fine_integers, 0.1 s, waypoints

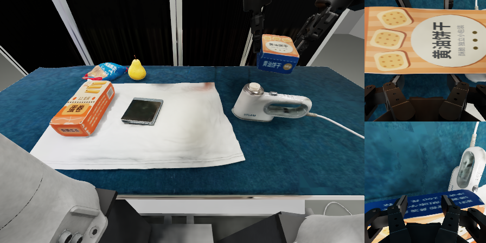R 504 -293 172, -17 30 -94, -94 23 24, 53. L 533 -177 168, -12 -32 -94, -97 24 4, 67. Camera -23 12 331, 69 9 -72, 13 -99 0
50382,-29290,17246,-18433,24269,5361,5341,53277,-17674,16809,17567,-22226,2629,6719

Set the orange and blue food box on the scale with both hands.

49222,-25532,18955,-18340,24249,5388,5354,51396,-15690,18523,17498,-22145,2743,6716
